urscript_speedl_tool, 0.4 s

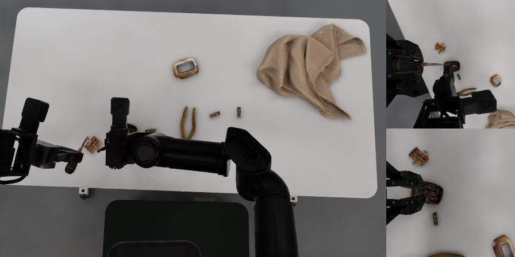R -204 1257 219, -7 96 26, 100 7 -1, 12. L -311 1104 149, 37 92 11, 89 -32 -31, 18. Camera 1291, 0 98 20, 100 0 0

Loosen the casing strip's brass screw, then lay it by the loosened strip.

speedl(in_tool([0.018, -0.005, -0.053, 0.38, 0.36, -0.40]), a=5) # right
rq_move(255) # right
speedl(in_tool([0.000, 0.000, 0.000, 0.00, 0.00, 0.00]), a=5) # left
rq_move(255) # left
